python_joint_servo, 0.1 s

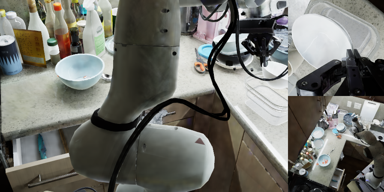R joints 2 27 -27 -99 -8 124 8, 589 -304 179, -12 -30 -95, 41 85 -32, 5. Camera -387 -75 784, 76 14 -63, 18 -98 0
arm.servo_j([0.033, 0.471, -0.471, -1.733, -0.131, 2.165, 0.140])
arm.gripper.move(0.005)

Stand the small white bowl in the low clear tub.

arm.servo_j([0.039, 0.467, -0.474, -1.740, -0.141, 2.164, 0.149])
arm.gripper.move(0.000)
